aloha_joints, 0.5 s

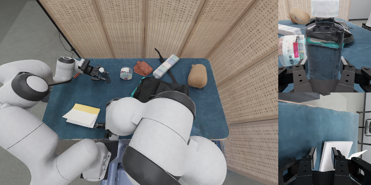R joints 42 27 21 -138 143 141 50, 175 271 37, -6 84 -54, 1 54 84, 28. L joints 42 52 -23 -91 -39 89 95, 554 259 108, -21 -94 -26, -98 22 1, 49. Camera 132 -37 857, 37 3 -93, 5 -100 -1
[0.735, 0.916, -0.409, -1.594, -0.672, 1.558, 1.661, 0.58, 0.727, 0.471, 0.367, -2.408, 2.493, 2.466, 0.880, 0.32]

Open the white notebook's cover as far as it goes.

[0.727, 0.954, -0.405, -1.563, -0.655, 1.556, 1.660, 0.11, 0.728, 0.474, 0.364, -2.408, 2.489, 2.463, 0.880, 0.32]
